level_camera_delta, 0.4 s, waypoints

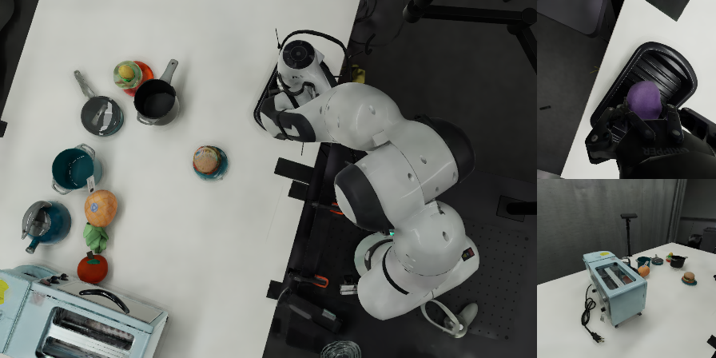R 69 1326 329, 1 100 -2, -98 1 -18, 60. Camera 1361, 0 100 7, 100 0 0

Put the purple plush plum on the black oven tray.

R498510505502500501460
